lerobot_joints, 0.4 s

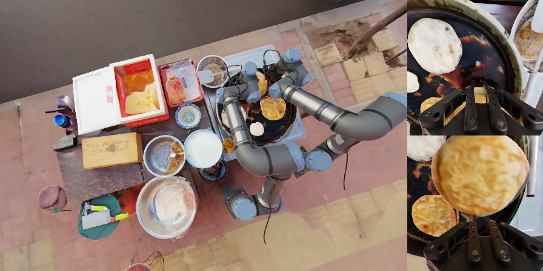R joints -87 -106 -107 -53 92 -66, 568 -344 106, 6 3 -100, 93 -37 4, 24. L joints -112 -125 -79 -64 87 -99, 612 -154 100, 2 -7 -100, 97 -24 4, 24. Camera 315 306 1250, 14 -7 -99, -52 -85 -1
{"right_j1.pos": -87.0, "right_j2.pos": -106.4, "right_j3.pos": -107.1, "right_j4.pos": -53.4, "right_j5.pos": 91.8, "right_j6.pos": -65.5, "right_grip.pos": 27, "left_j1.pos": -111.6, "left_j2.pos": -125.0, "left_j3.pos": -78.6, "left_j4.pos": -63.8, "left_j5.pos": 87.0, "left_j6.pos": -98.7, "left_grip.pos": 27}

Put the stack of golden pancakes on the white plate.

{"right_j1.pos": -78.0, "right_j2.pos": -104.1, "right_j3.pos": -110.1, "right_j4.pos": -53.1, "right_j5.pos": 92.1, "right_j6.pos": -67.7, "right_grip.pos": 27, "left_j1.pos": -105.7, "left_j2.pos": -114.1, "left_j3.pos": -96.0, "left_j4.pos": -57.6, "left_j5.pos": 87.3, "left_j6.pos": -103.9, "left_grip.pos": 27}
